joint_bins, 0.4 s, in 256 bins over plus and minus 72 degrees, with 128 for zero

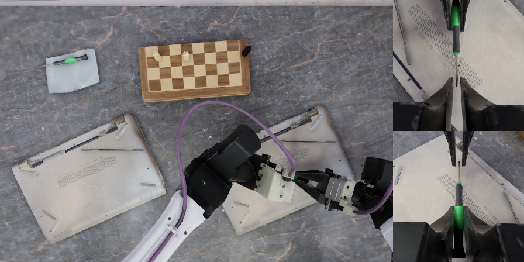R joints -16 108 55 -41 -77 -93, 322 -231 63, 25 94 -22, 97 -26 -1, 12. L joints -43 138 117 -36 46 48, 343 -153 72, -21 -79 -57, -97 26 0, 9. Camera 457 5 739, -3 0 -100, 0 -100 0

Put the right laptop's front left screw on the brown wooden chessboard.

128 128 128 128 128 128 0 130 126 126 127 129 131 2
